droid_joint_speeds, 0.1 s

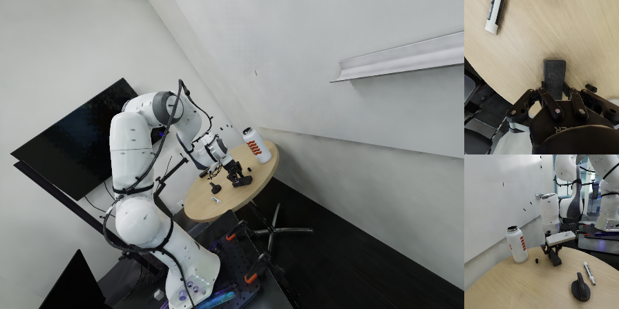R joints 15 37 31 -125 -40 152 126, 348 415 26, 0 1 -100, 74 67 1, 48. Camera 260 -598 585, 12 92 -36, 77 -32 -55

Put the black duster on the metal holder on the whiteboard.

[-0.07, -0.01, 0.09, 0.01, 0.11, -0.11, -0.12, 0.91]
